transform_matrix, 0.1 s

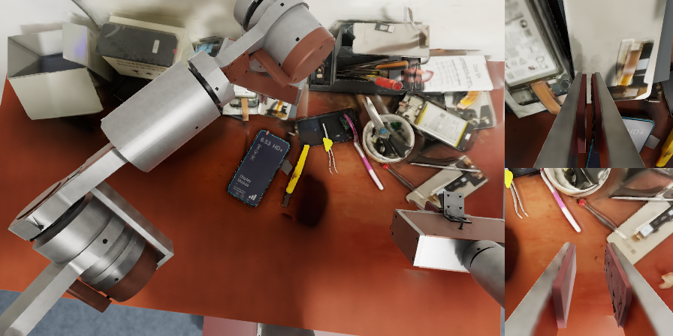R 411 -188 142, 35 0 -94, 0 -100 0, 20. L 624 104 60, 0 2 -100, -28 -96 -2, 3. Camera 399 61 661, 11 9 -99, 9 -99 -8
right matrix: 0.937 -0.005 0.348 0.411 -0.006 -1.000 0.002 -0.188 0.348 -0.004 -0.937 0.142; gripper: 0.020
left matrix: 0.960 -0.278 0.000 0.624 -0.278 -0.960 0.018 0.104 -0.005 -0.017 -1.000 0.060; gripper: 0.003

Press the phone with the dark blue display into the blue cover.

right matrix: 0.937 -0.005 0.349 0.411 -0.006 -1.000 0.002 -0.188 0.349 -0.004 -0.937 0.142; gripper: 0.019
left matrix: 0.961 -0.275 0.000 0.626 -0.275 -0.961 0.017 0.104 -0.005 -0.017 -1.000 0.060; gripper: 0.002
